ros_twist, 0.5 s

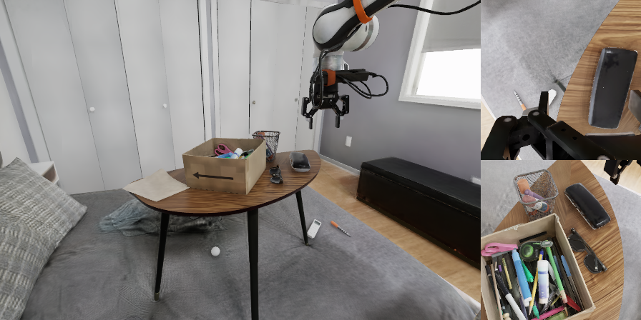R 562 -32 148, -2 -3 -100, 54 84 -3, 83. Camera 32 611 298, 82 -49 -30, -52 -85 -3

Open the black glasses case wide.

twist: {linear: {x: 0.050, y: 0.029, z: -0.014}, angular: {x: 0.01, y: -0.01, z: -0.06}}
gripper: {position: 0.083}
